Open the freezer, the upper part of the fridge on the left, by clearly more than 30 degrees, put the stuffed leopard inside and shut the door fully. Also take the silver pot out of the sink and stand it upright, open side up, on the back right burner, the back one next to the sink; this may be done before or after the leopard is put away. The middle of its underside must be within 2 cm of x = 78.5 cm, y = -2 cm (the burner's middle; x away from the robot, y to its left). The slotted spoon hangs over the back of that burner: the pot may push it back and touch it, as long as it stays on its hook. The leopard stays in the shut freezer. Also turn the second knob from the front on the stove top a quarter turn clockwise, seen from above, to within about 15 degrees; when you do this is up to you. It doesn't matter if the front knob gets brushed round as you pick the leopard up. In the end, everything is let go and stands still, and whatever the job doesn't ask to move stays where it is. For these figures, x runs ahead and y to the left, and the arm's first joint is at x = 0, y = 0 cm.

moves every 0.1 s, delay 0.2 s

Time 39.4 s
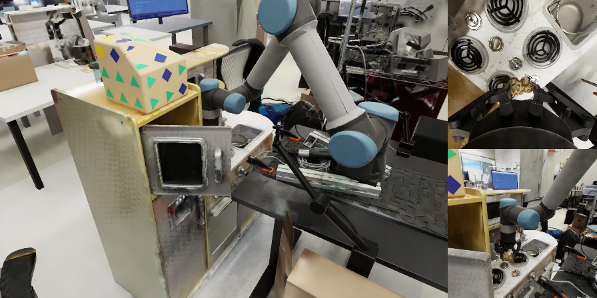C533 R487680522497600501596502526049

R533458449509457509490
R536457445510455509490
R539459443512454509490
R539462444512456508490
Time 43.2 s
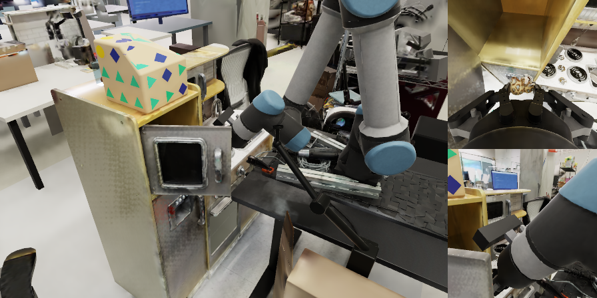C533 R492645452444580524539500592049

R387512503502483511490
R367519504503479514490
R392517504503483512490
R401519504504484511490
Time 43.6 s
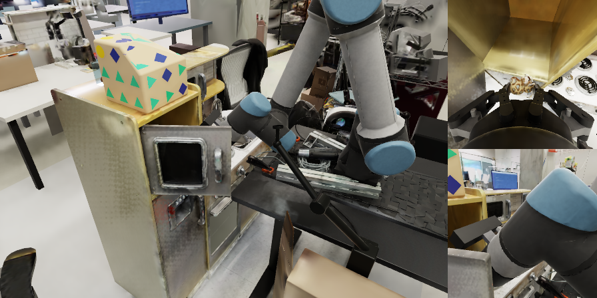C533 R472647451438576518529501596049

R424517504503487509490
R447512504502491506490
R466507503502495504490
R481503503501497503490
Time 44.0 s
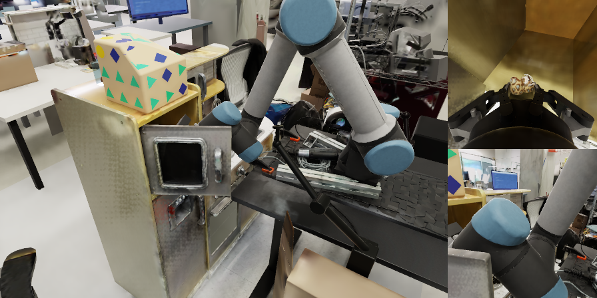C533 R450652451429570511516500599049

R490501503
R495500503
R497499503
R499499503
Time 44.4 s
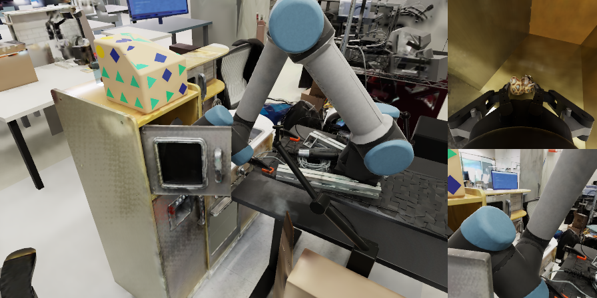C533 R446653451428568510514500599049

R499499503
hold
hold
hold
